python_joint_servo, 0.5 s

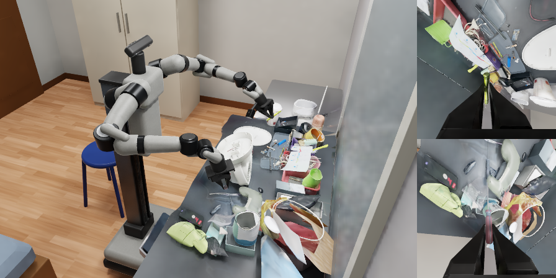R joints -29 74 -19 -116 -18 -9 -74, 491 -291 253, 25 7 -97, 83 50 25, 13. L joints -20 67 -15 -120 -47 -7 -63, 543 303 240, 56 9 -82, -68 61 -40, 9. Camera 768 -1210 1123, -29 77 -56, 94 35 0
right.servo_j([-0.500, 1.298, -0.329, -2.025, -0.318, -0.149, -1.300])
right.gripper.move(0.013)
left.servo_j([-0.357, 1.170, -0.264, -2.090, -0.824, -0.114, -1.107])
left.gripper.move(0.009)

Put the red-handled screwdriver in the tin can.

right.servo_j([-0.685, 0.964, -0.299, -1.639, -0.855, -0.620, -1.271])
right.gripper.move(0.007)
left.servo_j([-0.396, 1.294, -0.228, -2.265, -0.987, -0.403, -0.872])
left.gripper.move(0.003)
